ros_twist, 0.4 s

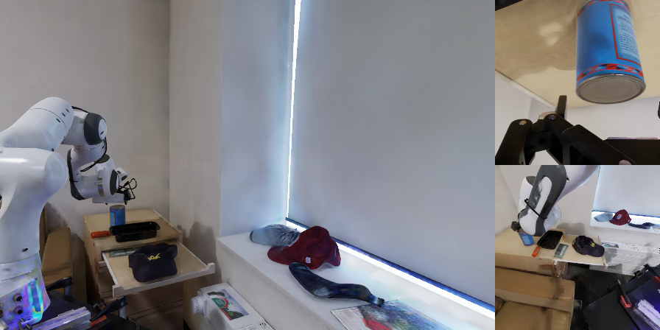R 715 493 134, 55 38 -74, -57 82 0, 89. Camera -382 -812 535, 88 46 -12, 46 -89 2

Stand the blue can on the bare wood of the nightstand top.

twist: {linear: {x: -0.034, y: -0.026, z: 0.073}, angular: {x: 0.00, y: 0.01, z: 0.00}}
gripper: {position: 0.089}
